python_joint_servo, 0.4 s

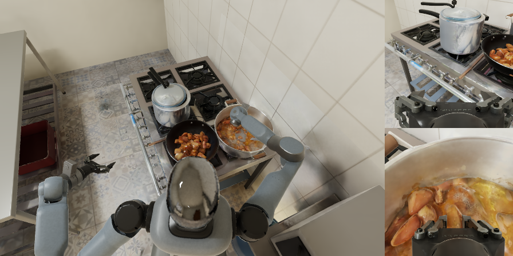R joints -150 -54 103 69 148 -16 62, 697 -295 79, 42 -24 -88, -48 -88 1, 27. L joints 131 -51 -111 -121 -52 34 51, 303 459 239, 76 -30 -58, -37 -93 -1, 103. Camera -139 0 1210, 57 2 -82, 7 -100 2
right.servo_j([-2.616, -0.948, 1.804, 1.212, 2.580, -0.276, 1.079])
right.gripper.move(0.027)
left.servo_j([2.290, -0.882, -1.934, -2.113, -0.915, 0.587, 0.888])
left.gripper.move(0.103)

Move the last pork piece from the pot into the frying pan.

right.servo_j([-2.506, -0.946, 1.845, 1.337, 2.626, -0.353, 1.150])
right.gripper.move(0.021)
